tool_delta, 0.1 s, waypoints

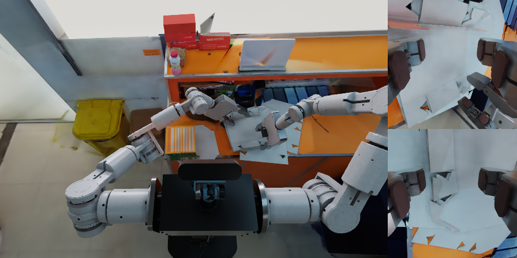R 376 1214 573, -5 98 22, -14 -22 97, 101. L 263 1201 706, 64 76 12, 74 -65 14, 102. Camera 1280, -2 88 47, 100 2 0

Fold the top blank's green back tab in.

R499502514500500500501 L500500500499501501500
